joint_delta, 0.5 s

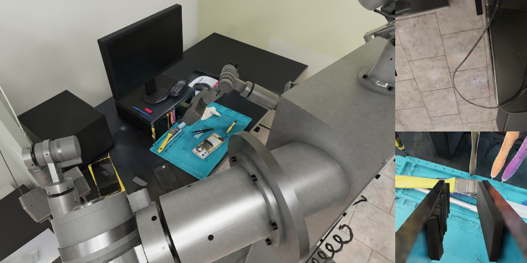R joints 136 -88 -115 -66 12 73 4, 581 -20 113, 52 38 -77, 57 -82 -3, 19. L joints 56 73 -87 -106 -13 141 -22, 415 540 146, 0 1 -100, 3 -100 -1, 96. Camera -153 475 958, 53 -44 -72, -63 -78 1

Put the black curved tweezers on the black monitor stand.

R422540618499621503211501
